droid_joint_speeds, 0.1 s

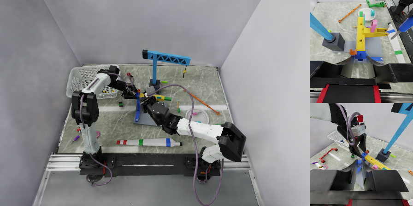R joints 61 83 52 25 28 4, 286 52 250, 83 54 -10, 54 -84 -2, 14. L joints -10 118 97 -62 67 81, 379 93 149, -12 -92 -38, -99 12 3, 43. Camera -150 -2 952, 50 -2 -86, 0 -100 2

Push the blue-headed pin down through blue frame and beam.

[0.00, 0.19, 0.19, -0.05, 0.28, 0.03, 1.00, 0.09, 0.06, 0.13, -0.54, 0.02, 0.34, 0.51]
